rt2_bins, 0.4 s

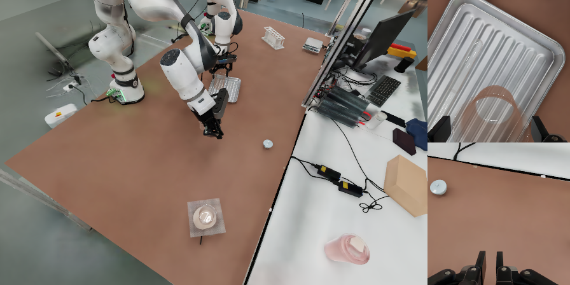R 678 -691 231, 49 12 -86, 24 -97 0, 17. L 420 -156 84, 7 -7 -99, -69 -73 0, 87. Camera 854 -1157 853, -23 55 -81, 88 47 7

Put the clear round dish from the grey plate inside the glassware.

0 141 85 139 128 129 93 209 127 143 166 129 128 128 0
